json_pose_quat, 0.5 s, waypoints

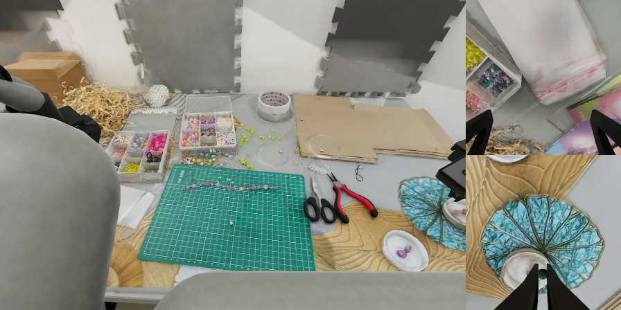R 296 -335 70, 1 1 -100, 93 36 1, 7. L 366 372 74, -1 0 -100, -76 65 1, 89. Base. Camera 66 61 404, 70 0 -72, 0 -100 1
{"right": {"position": [0.296, -0.335, 0.070], "rotation": [0.000, 0.565, 0.825, 0.009], "gripper": 0.007}, "left": {"position": [0.366, 0.372, 0.074], "rotation": [0.003, 0.416, -0.909, -0.004], "gripper": 0.089}, "base": [0.000, 0.000, 0.000]}

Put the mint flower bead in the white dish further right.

{"right": {"position": [0.287, -0.389, 0.052], "rotation": [0.002, 0.564, 0.826, 0.006], "gripper": 0.000}, "left": {"position": [0.367, 0.372, 0.074]}}
